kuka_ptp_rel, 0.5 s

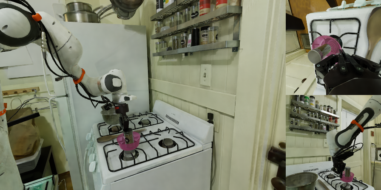R joints 19 6 8 -129 -18 126 39, 463 180 94, -1 -26 -96, 3 96 -27, 3. Camera 273 -532 468, 38 90 -22, 91 -40 -6

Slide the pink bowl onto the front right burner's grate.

PTP_REL {A1 0.16, A2 0.03, A3 -0.11, A4 -0.02, A5 0.02, A6 0.02, A7 0.07}
GRIP(0.0)
